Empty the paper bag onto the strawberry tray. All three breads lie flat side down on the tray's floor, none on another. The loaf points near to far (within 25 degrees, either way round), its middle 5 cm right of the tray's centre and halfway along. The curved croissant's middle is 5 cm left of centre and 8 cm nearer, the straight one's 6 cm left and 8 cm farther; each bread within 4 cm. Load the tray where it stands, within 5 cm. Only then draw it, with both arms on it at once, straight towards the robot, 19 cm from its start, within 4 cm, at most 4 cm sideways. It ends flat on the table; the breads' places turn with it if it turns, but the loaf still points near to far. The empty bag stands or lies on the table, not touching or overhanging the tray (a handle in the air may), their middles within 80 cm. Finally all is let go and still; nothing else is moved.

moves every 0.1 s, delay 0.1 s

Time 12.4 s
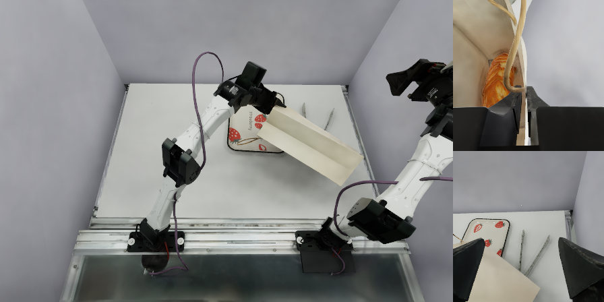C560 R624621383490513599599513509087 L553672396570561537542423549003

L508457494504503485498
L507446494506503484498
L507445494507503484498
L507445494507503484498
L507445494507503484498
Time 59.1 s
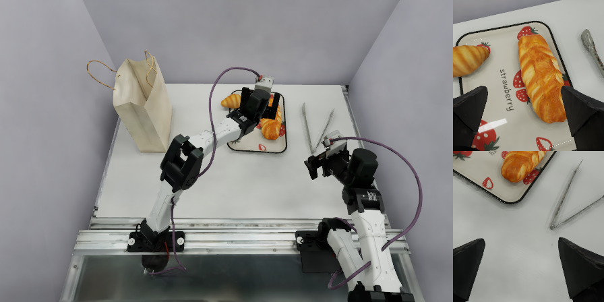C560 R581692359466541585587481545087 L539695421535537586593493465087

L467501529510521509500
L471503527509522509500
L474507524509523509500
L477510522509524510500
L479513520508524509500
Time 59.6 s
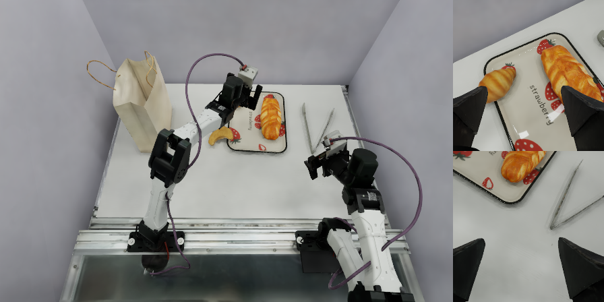C560 R581692359466541585587481545087 L524691434548530583586504449087

L478523521507524510500
L478531522506524510500
L479537524505524511500
L483550524503523510500
L485561522501523510500
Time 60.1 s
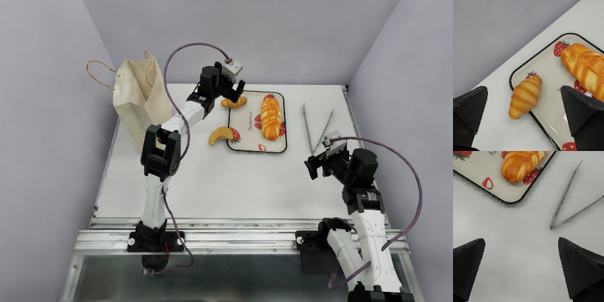C560 R581692359466541585587481545087 L510689446563524574572518433087

L487567518499522510500
L494559510497517508500
L500557504496514506500
L505555499494511505500
L507555500494510504500
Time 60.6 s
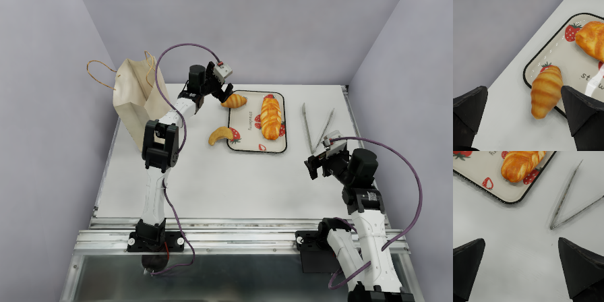C560 R581692359466541585587481545087 L505699452571525566561524425087

L505557501494508504500
L504557501493507504500
L504549499494506503500
L503544499494505503500
L503542498494505503500
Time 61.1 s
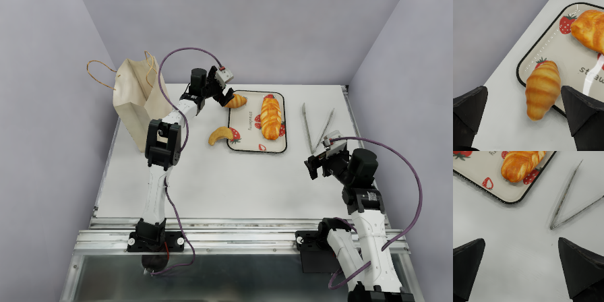C560 R581692359466541585587481545087 L506706452574528562557524421087

L503543498494504503500
L503546498493504503500
L503549498493504503500
L503548498493504503500
L503544498493504502500
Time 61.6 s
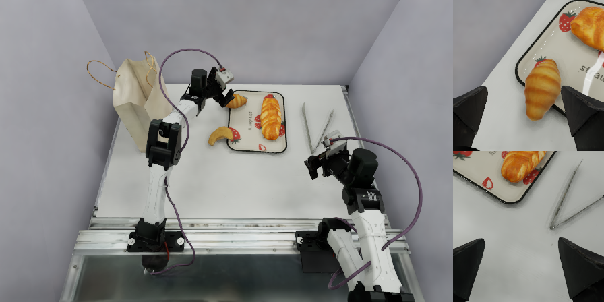C560 R581692359466541585587481545087 L506708453574529561556524421087

L503540497494504502500
L502536497495504502500
L503535497495504502500
L503535497495504502500
L503535497495504502500
L502533497495503502500
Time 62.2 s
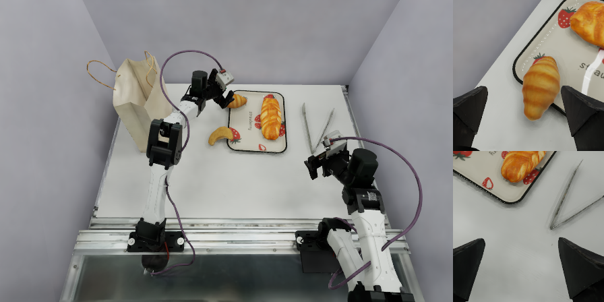C560 R581692359466541585587481545087 L507711453574530560556523420087

L501525497496502501500
L500511498
hold
L499498499
L499498499
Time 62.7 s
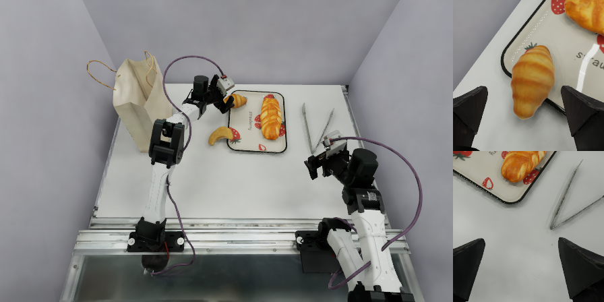C560 R581692359466541585587481545087 L508719452575533557553521418087

L499498500
L498498500
L498498500
L499498500
L499498500
L499498500
L499498500
L499498500
L499497500
L499497500
L499496500
L500496500
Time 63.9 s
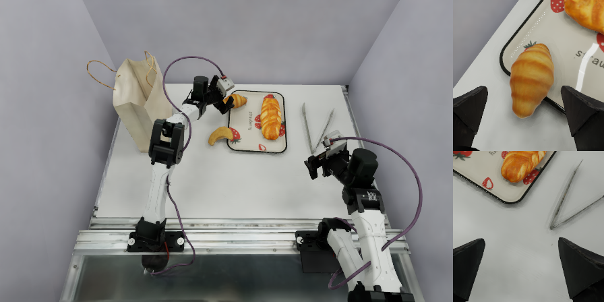C560 R581692359466541585587481545087 L507720452575534557553520418087

L500495501
L500495501
L500495501
L501500501500500500500
L502505501498501501500
L505516503496502501500
L509527504494502502500
L514534508493502502500
L518547507491502502500
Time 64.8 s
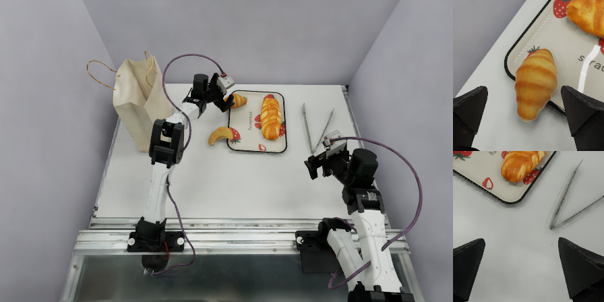C560 R581692359466541585587481545087 L508717454575532558553522418087

L521554507489502503500
L524552505489502503500
L524543503491502502500
L520540499491501503500
L512539496490500503500
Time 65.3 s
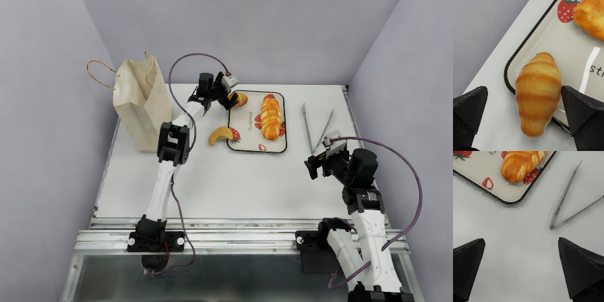C560 R581692359466541585587481545087 L514723459577532556551521417087

L507535496491499503500
L504532495492499502500
L504531495492499502500
L504530496493499502500
L504530495493499502500
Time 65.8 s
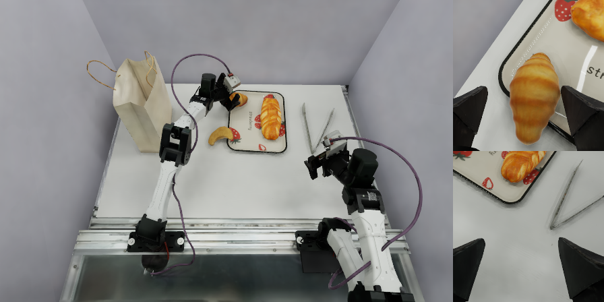C560 R581692359466541585587481545087 L515724459576534555552520417087

L504528496494500502494
L504522496495500502494
L503510498497500501488
L501498500500500500488
L500491501502500499488
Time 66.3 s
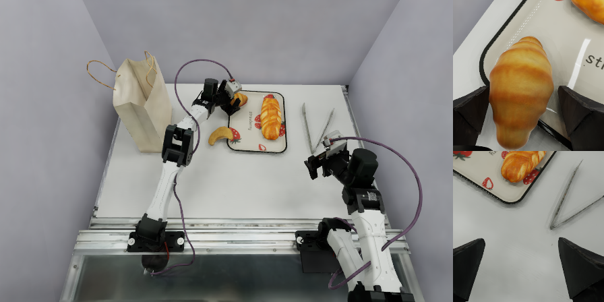C560 R581692359466541585587481545087 L516733458575540553552515416077

L500493501502500499488
L500493501502501499488
L500494501501501500488
L500494501501501500488
L500493500501501500488
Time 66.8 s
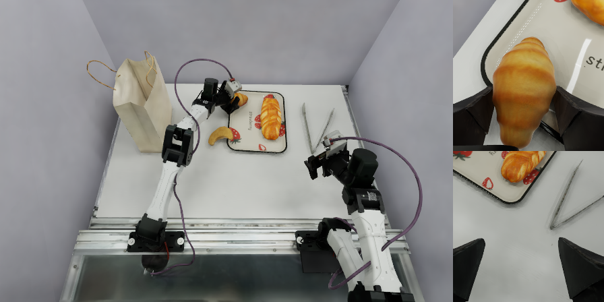C560 R581692359466541585587481545087 L516733458575539553552515416065

L500494501502501500494
L500495501501501500494
R498501500499499502500 L499489500501500499494
R496502499497498504500 L498483499501500499504
R491504498494496509500 L498474497501498499500
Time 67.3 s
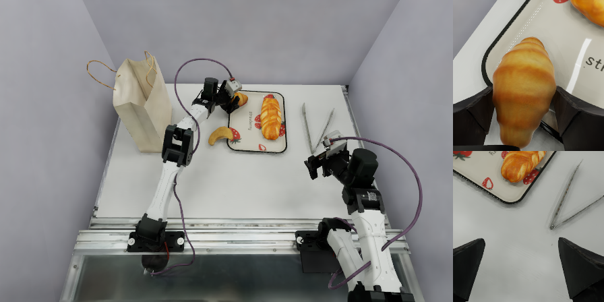C560 R581692359466541585587481545087 L516733458575539553552515416064

R485505497491493515500 L498463496501496499500
R479505495488490520500 L502462496501489497500
R475504494487488523500 L508461497502483495500
R472504492487487524500 L514468499502476494500
R470503490486486525500 L519475501503473493500
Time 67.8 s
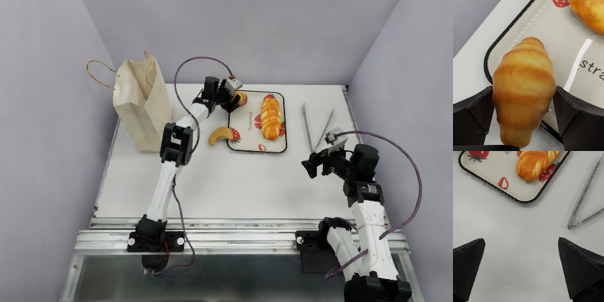C560 R578696360455544578586500550087 L516729456571541558559512420064

R470502489487486526494 L518480504504470492500
R470501490487486526494 L513482506504467492500
R471500490487487526488 L508479509504465491500
R471500490487486526488 L506473510505465491500
R472502489487487526490 L504477510505467491500
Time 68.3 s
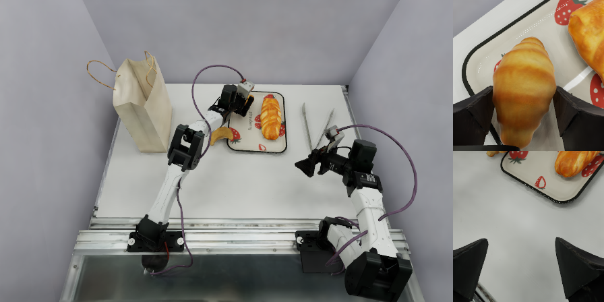C560 R570698359434540563575532557077 L526730453552541575579509440064

R473504489487487526500 L502482510505469491500
R479503488490490520500 L498484511506477493500
R482503488491491517500 L494498510504483495500
R484502489493491515500 L491513508502488497500
R485503489493492514500 L492519507501490498500
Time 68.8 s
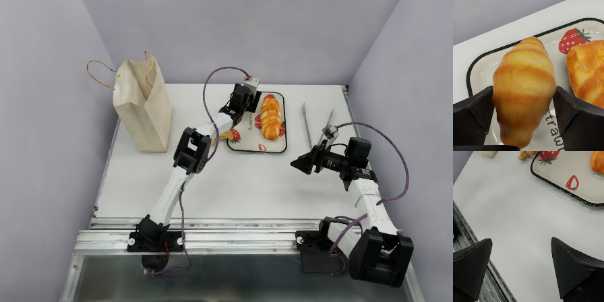C560 R564699358421531553560554559070 L530724453535535587592505461064

R486506488492492513500 L493519507501492498500
R487505488493493511500 L495514506502493498500
R487504488494493510500 L496511506503495498500
R488505488493493510500 L497509506503495498500
R489505487494493509500 L497508505503496498500
